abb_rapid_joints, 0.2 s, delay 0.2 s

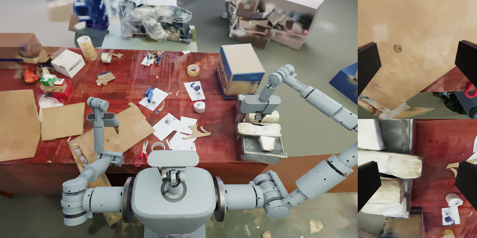R joints 72 58 -49 -91 137 86 -143, 392 -402 359, 8 -2 -100, 4 100 -2, 88. L joints -134 -90 100 -114 -13 149 -19, 471 406 124, 4 -2 -100, -1 -100 2, 88. Camera -180 -7 1188, 57 -2 -82, -2 -100 1
T_ROB_R: MoveAbsJ [71.5,58.1,-49.1,-91.3,137.3,86.3,-143.3], vmax, fine, tool0;
T_ROB_R: g_MoveTo 87.5;
T_ROB_L: MoveAbsJ [-133.8,-90.5,99.8,-114.2,-13.4,148.7,-19.4], vmax, fine, tool0;
T_ROB_L: g_MoveTo 87.5;

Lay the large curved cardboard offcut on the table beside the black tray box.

T_ROB_R: MoveAbsJ [48.5,77.1,-49.1,-76.5,137.6,74.0,-148.4], vmax, fine, tool0;
